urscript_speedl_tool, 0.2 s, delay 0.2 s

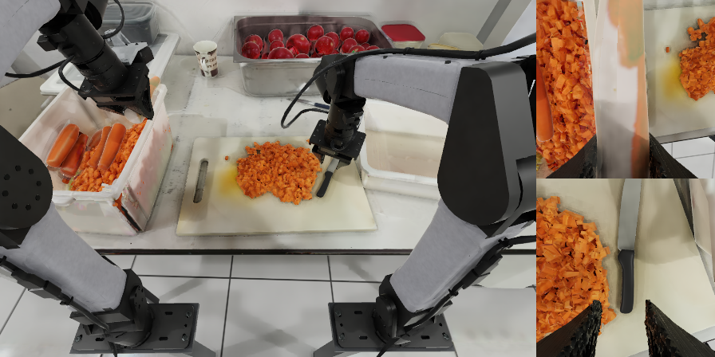R 150 466 408, 5 99 13, 90 1 -44, 37. L -239 331 410, 13 97 22, 99 -11 -10, 30. Camera 562, 1 79 61, 100 -1 0

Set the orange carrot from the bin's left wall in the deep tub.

speedl(in_tool([-0.002, -0.001, 0.000, 0.00, 0.00, 0.00]), a=5) # right
rq_move(157) # right
speedl(in_tool([-0.010, -0.136, 0.002, 0.18, 0.01, -0.02]), a=5) # left
rq_move(255) # left
